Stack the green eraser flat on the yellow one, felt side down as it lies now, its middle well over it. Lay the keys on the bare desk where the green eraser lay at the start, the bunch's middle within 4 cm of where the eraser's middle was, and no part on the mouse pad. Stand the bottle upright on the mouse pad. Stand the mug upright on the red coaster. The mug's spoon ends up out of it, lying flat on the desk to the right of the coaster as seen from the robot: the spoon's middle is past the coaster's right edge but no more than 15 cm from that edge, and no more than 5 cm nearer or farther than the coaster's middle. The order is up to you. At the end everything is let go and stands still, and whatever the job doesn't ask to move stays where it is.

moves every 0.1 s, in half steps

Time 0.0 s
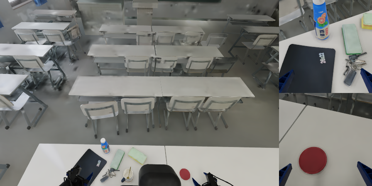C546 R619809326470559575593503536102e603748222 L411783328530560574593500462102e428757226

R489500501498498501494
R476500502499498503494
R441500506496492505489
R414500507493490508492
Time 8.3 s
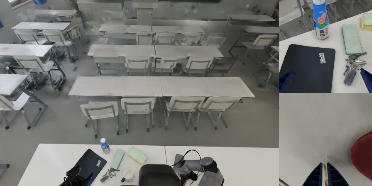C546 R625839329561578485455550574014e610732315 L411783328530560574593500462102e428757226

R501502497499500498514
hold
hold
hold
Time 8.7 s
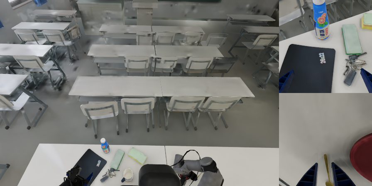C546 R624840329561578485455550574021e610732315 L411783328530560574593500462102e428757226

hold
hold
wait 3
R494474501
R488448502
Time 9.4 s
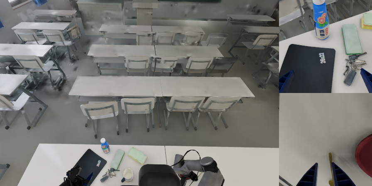C546 R624836328562577484456551574021e610730315 L411783328530560574593500462102e428757226

R441440510503506514507
R399446512504514528507
R368460515506518535512
R360472513506522538509e492462518
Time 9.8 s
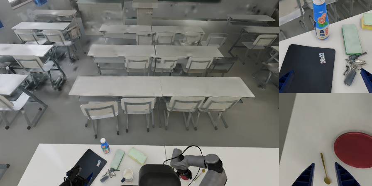C546 R603827328543587478456541580034e613723316 L411783328530560574593500462102e428757226

R355480511506522543513e491466517
R359478516508522542509
R358478509506524543513
R355478509506524543509
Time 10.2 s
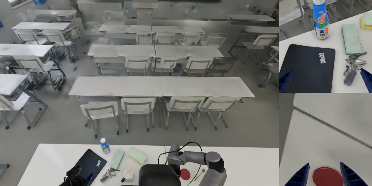C546 R577824330515596477461527588048e612719318 L411783328530560574593500462102e428757226

R357480508504524544513
R358480505504524544509
R357480503504526544513
R355478500504524544510
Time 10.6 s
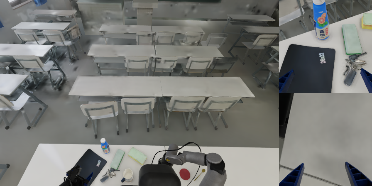C546 R544819331476595481474512596066e612722317 L411783328530560574593500462102e428757226

R358478500504524544514
R358478500504524544509e495556482
R358478500503522542513e486568480
R354478498503522542509
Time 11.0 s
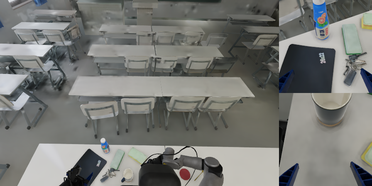C546 R519816332449586490487504599081e610731314 L411783328530560574593500462102e428757226

R370480498503520537513
R386482494503516533509
R425486497501512522513
R454490496501506513509e485534486
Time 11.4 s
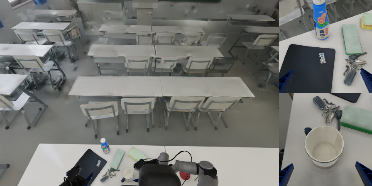C546 R495812332430572499500500600099e605742312 L411783328530560574593500462102e428757226

R480496502501504506505e492520491
R493498499
R499498503
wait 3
R484518500
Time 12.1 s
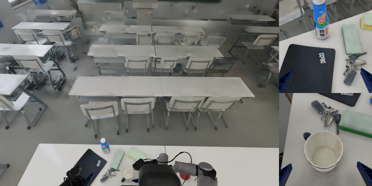C546 R493812332429570501501500600102e603745311 L411783328530560574593500462102e428757226

R468538500
R458548494
R454548496
R459540496
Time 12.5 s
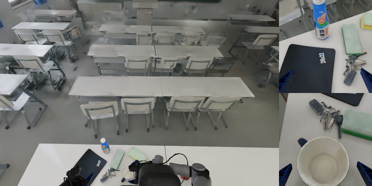C546 R485821332429570501501500600102e596750311 L411783328530560574593500462102e428757226

R466534496
R483520498499498498460
R495508499499498498460
R498500501500500500460
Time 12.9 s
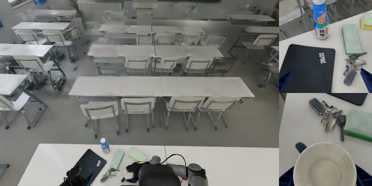C546 R482824332429571500501501600078e591752311 L411783328530560574593500462102e428757226

R500500500500500500460e499506494
R500500500500500500460
R500500500500500500460
R499478498
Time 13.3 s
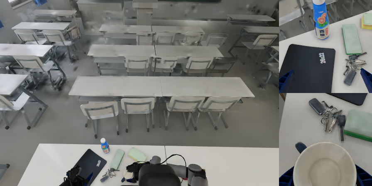C546 R482824331430571500501501600078e592752311 L411783328530560574593500462102e428757226

R499456498
R495460503
R494480506
R499494503
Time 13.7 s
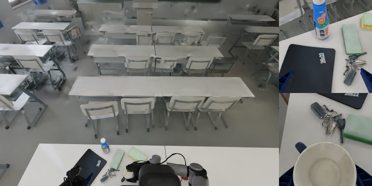C546 R482820331430571500501501600078e593751312 L411783328530560574593500462102e428757226

R498494504
R498494504
R497494502
R498496501
hold
